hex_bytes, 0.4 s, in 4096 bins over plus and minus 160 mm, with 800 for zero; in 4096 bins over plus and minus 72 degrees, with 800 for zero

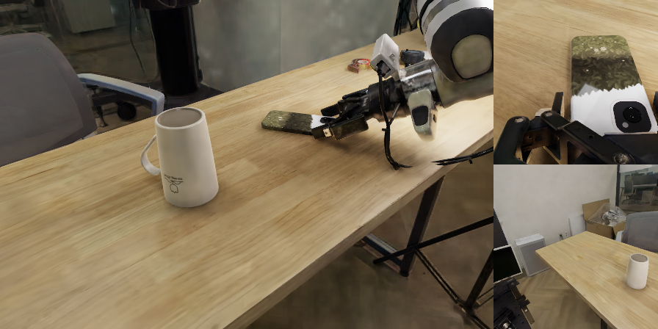R 127 322 613, -83 46 32, 36 1 93, 84. Camera 332, -3 56 83, 100 5 0

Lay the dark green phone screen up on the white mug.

7FE7FC8087FD8017FE002
